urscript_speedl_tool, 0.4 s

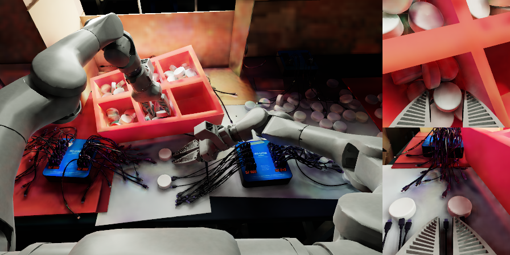R -69 783 516, -81 59 0, 0 0 100, 21. L -133 709 688, 23 96 16, 97 -22 -11, 58. Camera 801, -2 76 65, 100 2 0

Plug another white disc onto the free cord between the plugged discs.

speedl(in_tool([-0.002, 0.000, 0.000, 0.02, -0.01, 0.00]), a=5) # right
rq_move(226) # right
speedl(in_tool([-0.001, 0.000, 0.002, 0.00, 0.01, 0.00]), a=5) # left
rq_move(150) # left
